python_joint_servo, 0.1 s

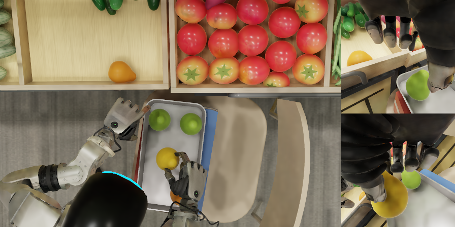R joints 10 -16 19 -26 -41 5 -2, 135 -50 328, 6 78 -63, -98 17 12, 36, tips -8 -86 141, -9 -134 139, 5 -90 99, 16 -92 90, 31 -98 80. L joints -21 39 -41 -34 67 45 -23, 197 73 327, -6 -25 -97, 100 -5 -5, 68, tips -24 66 139, -23 152 133, -3 95 93, 11 99 86, 25 101 78. Camera 359 -71 1457, -10 7 -99, 39 -92 -10
right.servo_j([0.173, -0.280, 0.327, -0.449, -0.722, 0.096, -0.041])
right.gripper.move(0.036)
right.move_thumb(-0.008, -0.086, 0.141)
right.move_index(-0.009, -0.134, 0.139)
right.move_middle(0.005, -0.090, 0.099)
right.move_ring(0.016, -0.092, 0.090)
right.move_little(0.031, -0.098, 0.080)
left.servo_j([-0.365, 0.683, -0.714, -0.601, 1.165, 0.785, -0.400])
left.gripper.move(0.068)
left.move_thumb(-0.024, 0.066, 0.139)
left.move_index(-0.023, 0.152, 0.133)
left.move_middle(-0.003, 0.095, 0.093)
left.move_ring(0.011, 0.099, 0.086)
left.move_little(0.025, 0.101, 0.078)

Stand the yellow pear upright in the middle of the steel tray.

right.servo_j([0.158, -0.299, 0.329, -0.441, -0.750, 0.095, -0.032])
right.gripper.move(0.029)
right.move_thumb(-0.008, -0.085, 0.141)
right.move_index(-0.009, -0.135, 0.139)
right.move_middle(0.005, -0.090, 0.098)
left.servo_j([-0.461, 0.685, -0.687, -0.570, 1.196, 0.841, -0.561])
left.gripper.move(0.072)
